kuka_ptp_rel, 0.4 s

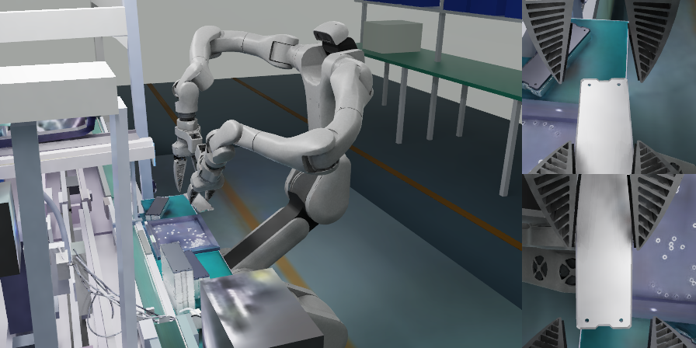R joints 19 -51 -115 -125 37 -64 48, 169 -170 135, 0 1 -100, 100 5 0, 69. L joints 34 49 68 -119 -38 47 -36, 163 -86 119, 2 -66 -75, -100 -3 0, 48. Base. Camera 668 1675 870, -36 -87 -34, -92 38 0

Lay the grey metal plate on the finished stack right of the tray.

R: PTP_REL {A1 -1.74, A2 2.33, A3 0.55, A4 1.25, A5 2.70, A6 -0.89, A7 -3.22}
R: GRIP(68.8)
L: PTP_REL {A1 0.00, A2 0.00, A3 0.04, A4 0.06, A5 0.00, A6 -0.06, A7 -0.05}
L: GRIP(4.1)
